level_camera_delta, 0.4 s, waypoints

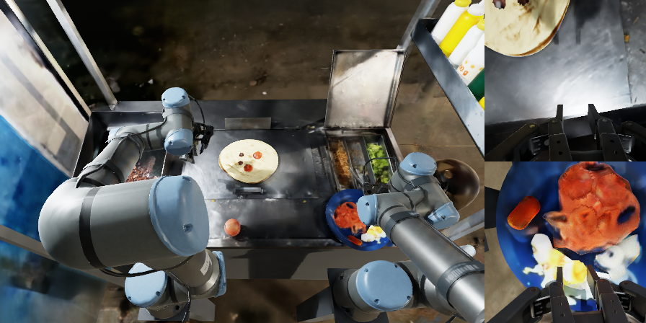R 456 900 341, -2 99 -13, 5 13 99, 30. L -208 834 574, 0 100 1, -22 1 -98, 31. Camera 1181, -2 83 55, 100 2 0

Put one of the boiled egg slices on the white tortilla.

R500500500500500500499 L474492483500500500499
